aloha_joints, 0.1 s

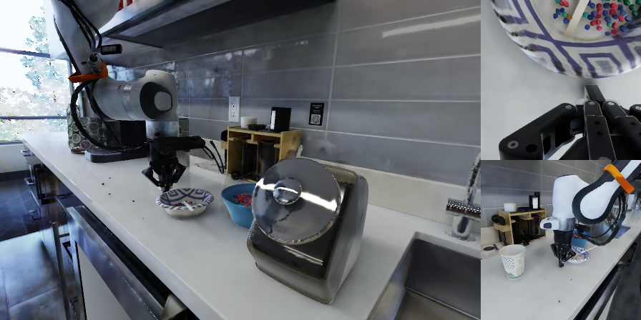R joints -11 8 19 -136 -7 144 -58, 499 74 14, 0 -1 -100, -94 33 -1, 2. Camera -6 -442 280, 86 46 -22, 48 -88 3
[-0.184, 0.145, 0.327, -2.369, -0.120, 2.510, -1.009, 0.02]

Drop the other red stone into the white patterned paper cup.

[-0.184, 0.097, 0.339, -2.345, -0.087, 2.444, -1.025, 0.00]
